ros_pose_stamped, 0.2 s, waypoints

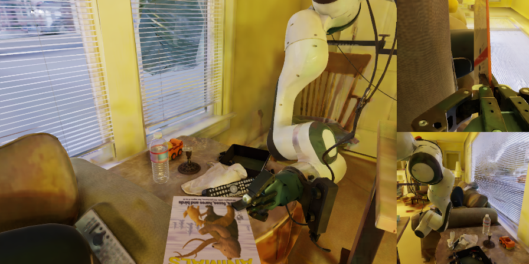R 368 404 190, 41 91 4, -3 -3 100, 5. Camera 203 788 544, 52 -75 -40, -83 -56 -1
pose: {position: {x: 0.3678, y: 0.4043, z: 0.1904}, orientation: {x: 0.139, y: 0.678, z: 0.704, w: 0.158}}
gripper: {position: 0.0054}

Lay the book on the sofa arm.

pose: {position: {x: 0.3657, y: 0.4208, z: 0.1679}, orientation: {x: 0.138, y: 0.687, z: 0.693, w: 0.169}}
gripper: {position: 0.0001}
